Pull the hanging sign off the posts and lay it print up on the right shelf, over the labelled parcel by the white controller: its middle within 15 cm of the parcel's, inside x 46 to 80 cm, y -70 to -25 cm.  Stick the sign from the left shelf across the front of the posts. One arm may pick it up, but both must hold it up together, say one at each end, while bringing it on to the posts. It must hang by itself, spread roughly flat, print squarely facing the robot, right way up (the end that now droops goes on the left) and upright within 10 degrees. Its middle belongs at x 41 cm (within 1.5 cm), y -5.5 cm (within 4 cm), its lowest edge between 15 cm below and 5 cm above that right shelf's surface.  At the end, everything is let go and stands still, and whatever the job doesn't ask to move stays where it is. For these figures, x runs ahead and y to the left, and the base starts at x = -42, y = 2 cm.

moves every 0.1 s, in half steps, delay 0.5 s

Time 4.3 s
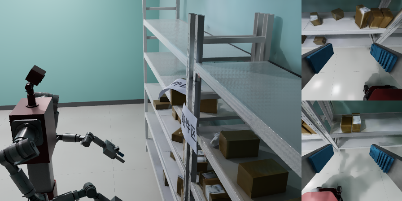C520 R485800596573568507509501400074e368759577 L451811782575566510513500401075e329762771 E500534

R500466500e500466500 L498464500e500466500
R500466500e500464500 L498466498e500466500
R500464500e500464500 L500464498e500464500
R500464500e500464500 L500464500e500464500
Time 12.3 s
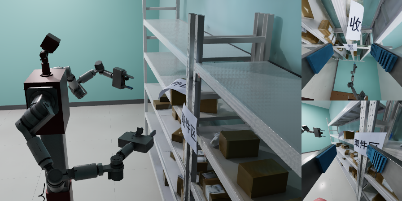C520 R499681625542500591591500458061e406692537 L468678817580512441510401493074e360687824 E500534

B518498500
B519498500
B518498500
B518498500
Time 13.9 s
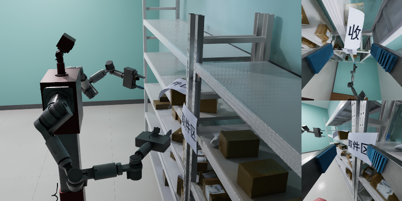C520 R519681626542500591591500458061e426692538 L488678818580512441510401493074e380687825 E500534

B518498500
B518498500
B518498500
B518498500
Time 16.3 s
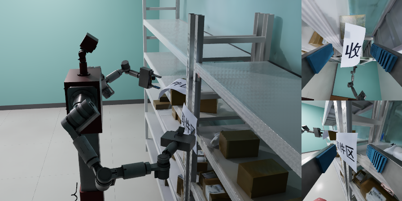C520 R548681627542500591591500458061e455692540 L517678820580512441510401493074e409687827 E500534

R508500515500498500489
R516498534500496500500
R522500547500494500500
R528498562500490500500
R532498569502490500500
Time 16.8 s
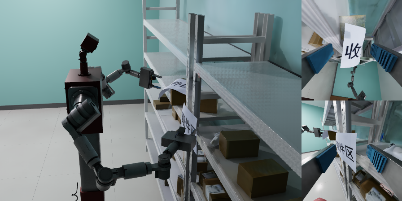C520 R548681628541500591591500459058e456692541 L517678820580512441510401493074e410687827 E500534

R528496564502492500500
R525498556500492500500
R517498540500494500500
R511496526
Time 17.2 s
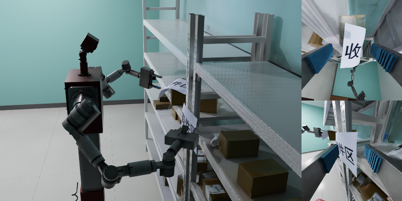C520 R552681635538500592592501462051e462692546 L518678820580512441510401493074e410687827 E500534

R505498511500498498460
R499498504500498498460
R500500500500500500472
R500500500500500500485
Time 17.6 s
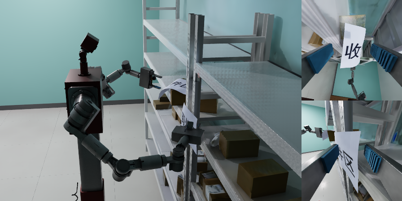C520 R558681648533500594594501467051e472691556 L517678820580512441510401493074e410687827 E500534

hold
hold
hold
hold
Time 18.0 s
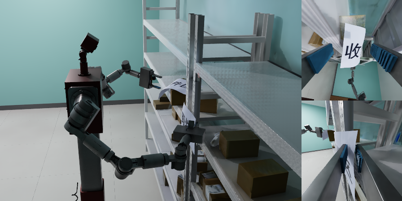C520 R559682650531500595595501469008e474691558 L517678820580512441510401493074e410687827 E500534

hold
hold
hold
R494500497
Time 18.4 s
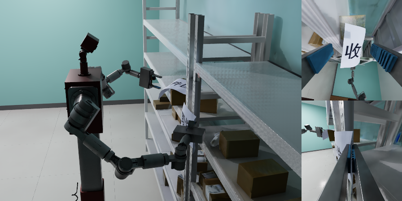C520 R559682650531500595595500469002e474691558 L517678820580512441510401493074e410687827 E500534

R490498497500502502499
R481496492498502504499
R472496486
R460496483498504504499
R452496480495506505499
R447496475493506505499
R439494472494506503499
R440486468494506503499
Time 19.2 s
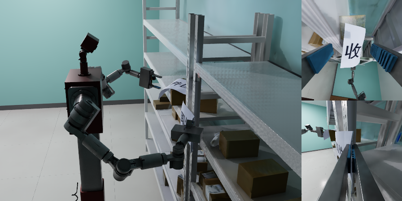C520 R556681649531501595595501469002e472691555 L517678820580512441510401493074e410687827 E500534

R443484460493506505499
R445478455491506505499
R446472449489506505499
R449464441489506505499
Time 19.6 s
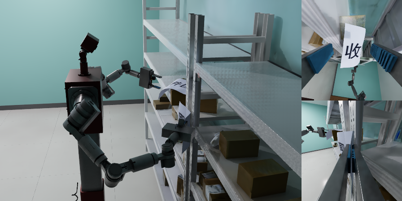C520 R545679645535505594594504465002e463690544 L517678820580512441510401493074e409687827 E500534

R454460436487506504499
R454458436488506502499
R452456433488506502499
R458456438489504505499
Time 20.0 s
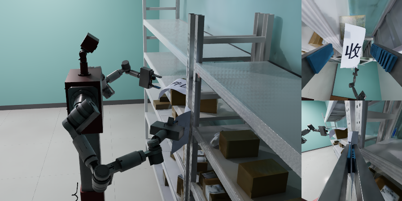C520 R532675637538511592592506461002e452683531 L517678820580512441510401493074e409687827 E500534

R459460442490504503499
R468468453492504501499e446440481
R475476462492504503499
R483484474494502501499
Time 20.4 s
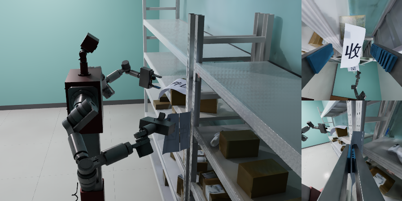C520 R522666623542520589590505456002e440670520 L517678820580512441510401493074e409687827 E500534

R490488485
R495494493
hold
hold
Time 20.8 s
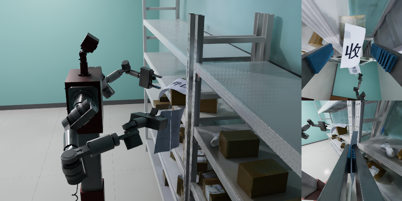C520 R513658612544527586588504453002e428658515 L517678820580512441510401493074e410687827 E500534

hold
hold
R503496494
R504490488500502500499
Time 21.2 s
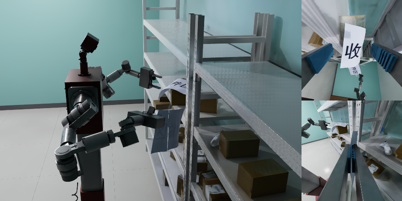C520 R511656610544529585588504453002e424653514 L517678820580512441510401493074e410687827 E500534

R507480477502506498499
R508472467505506495499
R512464455507508495499
R513456447509508495499
R520450440509510493499
R525446435509512493499
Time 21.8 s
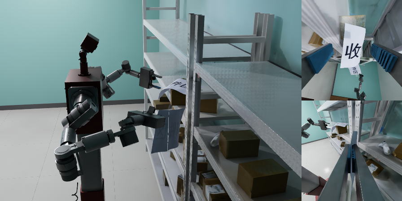C520 R511655608544528585588503453002e423651514 L517678820580512441510401493074e410687827 E500534

R534448440509512491499
R541454449511512489499
R549464464511514491499
R558470473509514493499
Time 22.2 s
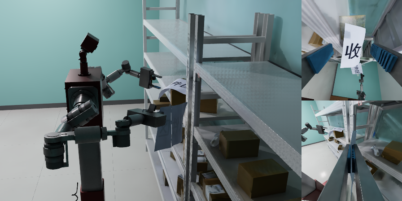C520 R514647598551522583585501448002e415639514 L517678820580512441510401493074e410687827 E500534

R566478490507516493499
R576488504507518493499
R577488516507520495499
R576488524504522497499
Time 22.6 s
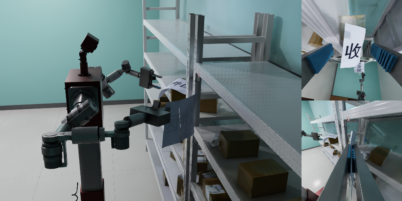C520 R522636586559512580580500440002e415641514 L517678820580512441510401493074e410687827 E500534

R573492531502522496499
R572494537502522496499
R567496531506520501499
R561496524508520503499
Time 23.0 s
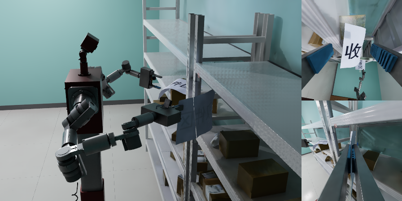C520 R537633583570505571571502430002e427655514 L518678820580512441510401493074e410687827 E500534

R555504513515516508499e554514519
R548506502519514508499
R539512491527512513499
R533514478532510514499
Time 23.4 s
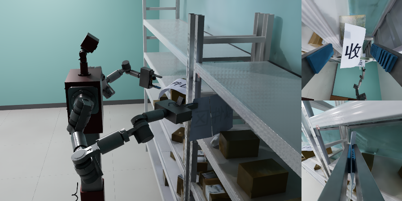C520 R553633590581503559558506419001e440659517 L518678820580512441510401493074e410687827 E500534

R528516471538508517499e509526509
R524516469540506519499e509534511
R524524469542506521499
R522524469542506521499
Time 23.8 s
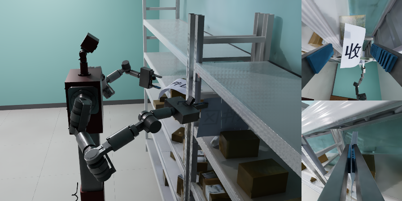C520 R564634592587501549548521415002e450661521 L517678820580512441510401493074e410687827 E500534

R520528470540504519499
R520534472538504517499e499532510
R517542474540502519499e496536512
R513546477538500519499
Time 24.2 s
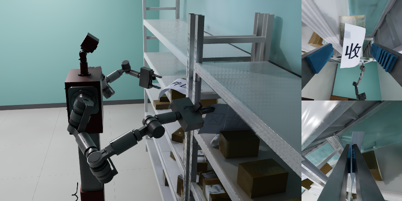C520 R570637585590500544538550422002e452665522 L517678820580512441510401493074e410687827 E500534

R513552475538502517499
R511554477538502517499
R511556477540500519499
R511554477540500517499
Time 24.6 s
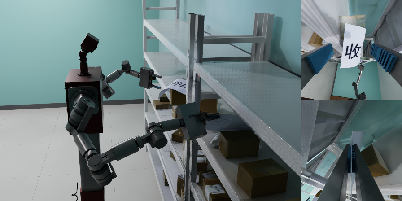C520 R575643579591499541527576441002e451670523 L517678820580512441510401493074e410687827 E500534

R510548481536502515499
R508542483532502514499
R508536487527500512499
R505528491521500509499
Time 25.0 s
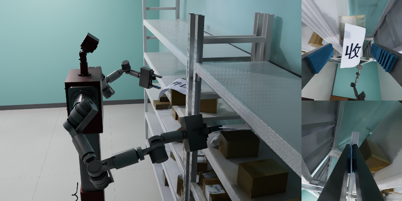C520 R577654574592500540515593466002e450677526 L517678820580512441510401493074e410687827 E500534

R503520492515500506499
R503512494507500505499
R502504498
hold
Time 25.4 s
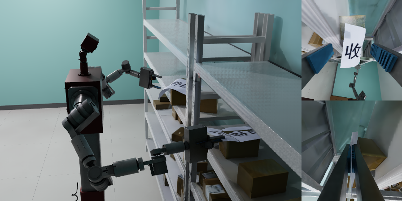C520 R580664569592500539504599490002e449685530 L517678820580512441510401493074e410687827 E500534

hold
hold
R500500500502500500519
R500500500502500500519
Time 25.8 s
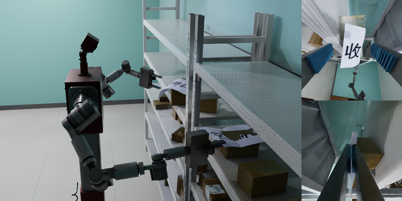C520 R580668568592500539500600500002e449687532 L517678820580512441510401493074e410687827 E500534

R500500500500500500507
hold
hold
hold
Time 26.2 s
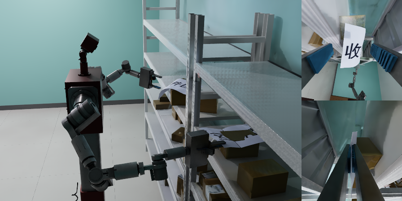C520 R580668568592501539499600500007e449687532 L517678820580512441510401493074e410687827 E500534

R488500496500500500540
R479500491500500498540
R454502480500500500517
R435504471
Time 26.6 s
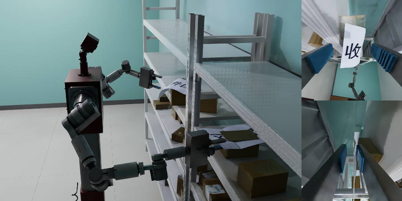C520 R580668568592501539499600500020e448687532 L517678820580512441510401493074e410687827 E500534

R418506463
R408508460
R418508463
R425508468500500500500
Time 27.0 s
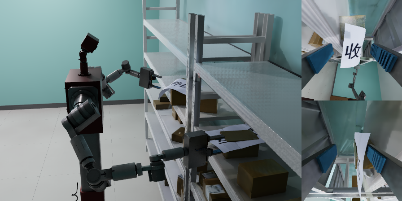C520 R577668566592500539500600500060e445688531 L517678820580512441510401493074e410687827 E500534

R449506475
R470504486e464492497
R486504496e480490495
R496502499
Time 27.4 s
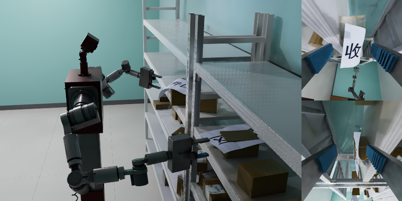C520 R559668559592500539500600500060e428688526 L517678820580512441510401493074e410687827 E500534

hold
hold
hold
L508502497
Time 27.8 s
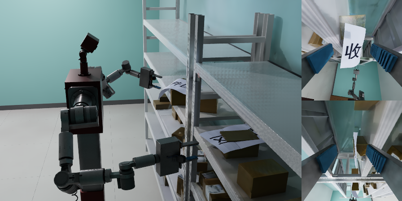C520 R549669554592500539500600500060e417688526 L518678820580512441510401493074e410687827 E500534

L517504496500504500500
L533506492500508500500
L546508488500512500500
L553506483500510500500
L553504479500508500500
L550502474500506500500
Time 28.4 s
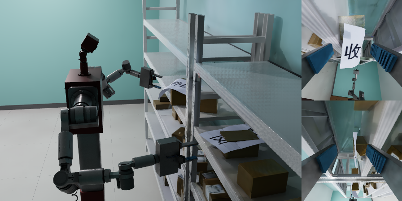C520 R549669554592500539500600500060e417687526 L519678820579512440509401493074e412687827 E500534

L542500473
L536498474
L529498478
L520498484
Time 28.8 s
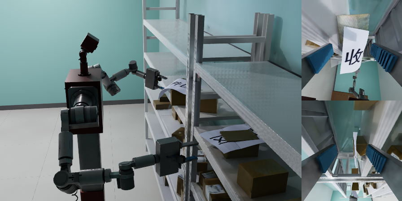C520 R549669555592500539500600500060e417687526 L528680817575512435509401492074e422682828 E500534

L513500492
L506500497
hold
hold
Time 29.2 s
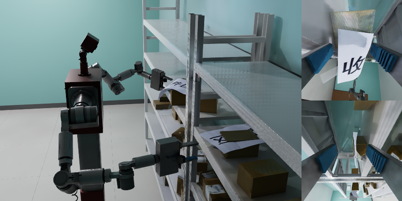C520 R549669554592500539500600500060e417687526 L537680812574512434509401492074e429680826 E500534

hold
L498494502498500500460
L496488503498500498460
L491478507498500498460
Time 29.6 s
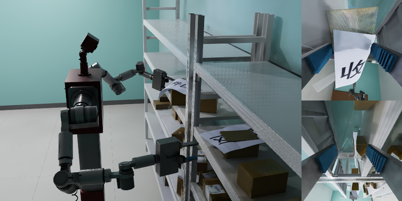C520 R549669554592500539500600500060e417687526 L539680810574512434509401492074e431680825 E500534

L487470508497500496461
L485466510495500495478
L485466510495502495500
L487464510497500496500
L487466510497500496500
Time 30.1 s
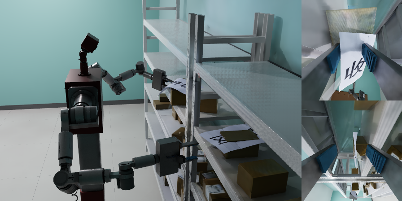C520 R549669554592500539500600500060e417687526 L539679810574511433508401493031e431680825 E500534

L489478507
L493484505
L496492503
hold
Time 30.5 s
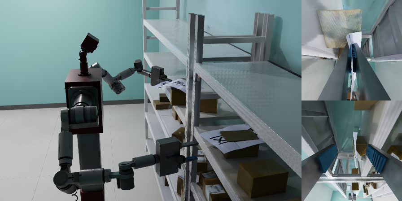C520 R549669554592500539500600500060e417687526 L536672812574506433505400496002e430679826 E500534

hold
hold
hold
hold
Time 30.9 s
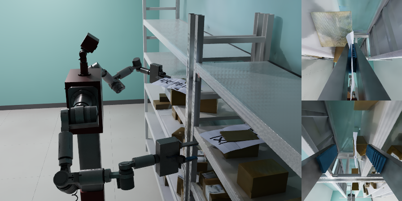C520 R549669554592500539500600500060e417687526 L534667814574504433503400497002e429678827 E500534

R498500502500500498510 L494496499
R498500504499498496510 L488492498
R493500509495496495500 L474484499
R488502515491494493500 L462478501502502500499
R484502518487492488500 L445472501506504501499
R481502522488490484500 L434464500506504503499
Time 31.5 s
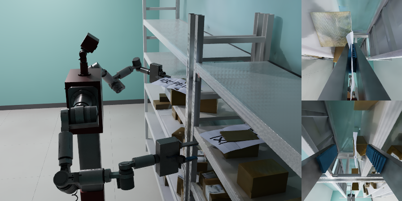C520 R549669554592500539500600500063e417687526 L533667814574504433503400497002e428678827 E500534

R477504525486488482500 L424460498506504503499
R474504529484486482500 L418456498508504501499
R476502527484486482500 L419458490512506500499
R474502527482486482500 L418462482514508498499
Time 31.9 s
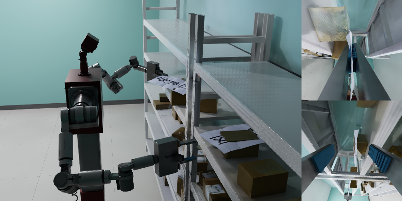C520 R547669557590497543505600495069e416690528 L527663814573505432503400496002e424679829 E500534

R474504529482486482500 L422470466519514494499
R474504529484488482500 L423476454523518491499
R474502529484488482500 L431480443528520485499
R474504529482486482500e503504504 L432486429533526482499
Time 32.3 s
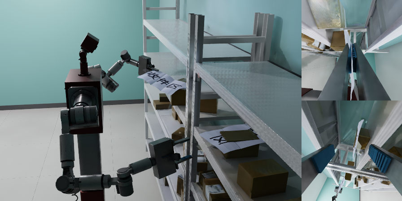C520 R542670563585492552519597485069e417697533 L510654813570509430504400491002e415678831 E500534

R474504527482486482500e506500501 L443492422533530480499
R474504529484486482500 L454496418531530476499
R476502527484486482500 L470500418528532473499
R474502529482486482500 L478500417526534469499
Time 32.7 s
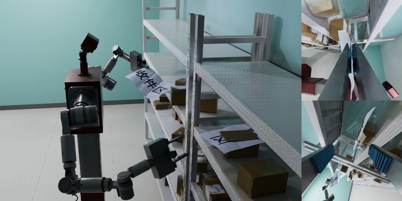C520 R537671569578488561534590474069e418701537 L493648804563517424497403475002e411677832 E500534

R474502529482488482500 L493502416522534467499
R474504527482488482500 L502504418518536466499
R476504529482486482500 L507506416516538466499
R478504531484486480500 L509506416517538464499
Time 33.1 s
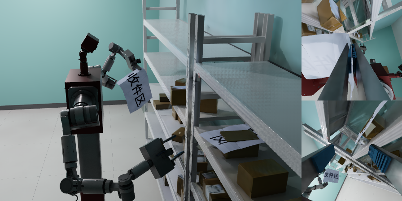C520 R531673575569487571549581467069e419701538 L482647788549527418474414456002e412676832 E500534

R480504534487488478500 L511506417517536464499
R481504536489488478500 L513506415517534464499
R483504540491488477500 L519506418514530468499
R484504542491488475500 L525504418510526469499
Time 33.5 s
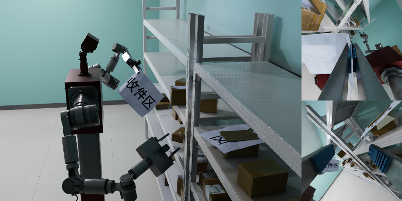C520 R526673581560488579563568462069e421702538 L480648769533531411441433455002e419675832 E500534

R486504545493488475500 L530502421506520471499
R488502547495488475500 L536502424501516474499
R490504547495490475500e518508516 L542502425499512478499
R490504545493490473500e518506514 L548500426495510479499
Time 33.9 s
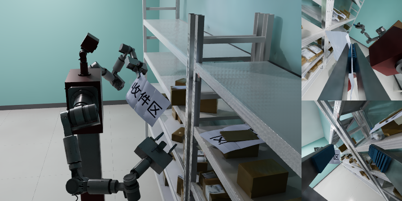C520 R522674588550488585576553462069e425704540 L483649752519536408416457466002e433674828 E500534

R486504545493488475500 L550500426495508479499
R488504547495488475500 L548502426495506479499
R490504543495490475500 L543502431495506479499
R489502539495490477500 L540500437494506483499
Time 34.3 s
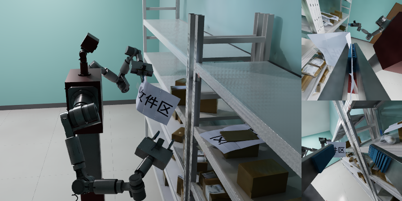C520 R519676598540485590588535467069e430707545 L490650735513536407405477478002e446675818 E500534

R492502531496492481500 L535500450496504487499
R493502525498494486500 L527500459495504489499
R496500518499496492500 L518500472497502492499
R496500512499496494500 L510500483499502496499
